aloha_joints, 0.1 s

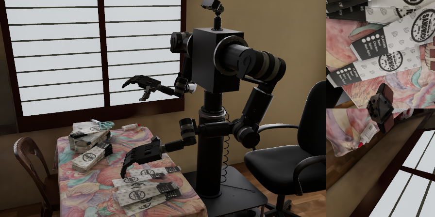R joints 95 -78 -132 -109 -90 86 63, 353 -473 239, 93 1 -38, 1 -100 0, 117, tips -37 84 167, 68 210 227, 65 238 202, 65 257 170. L joints 72 96 94 71 138 30 34, 488 182 62, -3 -96 -29, -69 -19 70, 117, tips -33 -92 163, 54 -217 211, 49 -244 186, 52 -260 151. Camera 947 1677 957, -32 -88 -34, -94 34 0
[1.253, 1.670, 1.639, 1.248, 2.404, 0.522, 0.588, 0.96, -0.033, -0.092, 0.163, 0.054, -0.217, 0.211, 0.049, -0.244, 0.186, 0.052, -0.260, 0.151, 1.659, -1.366, -2.312, -1.895, -1.579, 1.507, 1.095, 1.00, -0.037, 0.084, 0.167, 0.068, 0.210, 0.227, 0.065, 0.238, 0.202, 0.065, 0.257, 0.170]

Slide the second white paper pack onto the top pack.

[1.284, 1.684, 1.642, 1.273, 2.420, 0.516, 0.587, 0.96, -0.033, -0.092, 0.163, 0.054, -0.217, 0.211, 0.049, -0.244, 0.186, 0.052, -0.260, 0.151, 1.659, -1.366, -2.312, -1.895, -1.579, 1.507, 1.095, 1.00, -0.037, 0.085, 0.167, 0.068, 0.210, 0.227, 0.065, 0.238, 0.202, 0.065, 0.257, 0.170]
